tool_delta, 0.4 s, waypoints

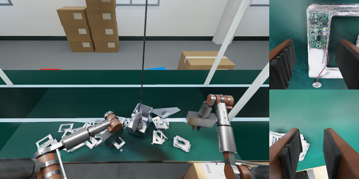R 400 737 464, 8 99 7, 98 -6 -18, 23. L -135 843 419, 0 100 -1, 70 1 72, 44. Base. Camera 865, 0 66 75, 100 0 0

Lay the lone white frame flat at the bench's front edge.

R500500500500500500499 L496503502500500501501 B500500501
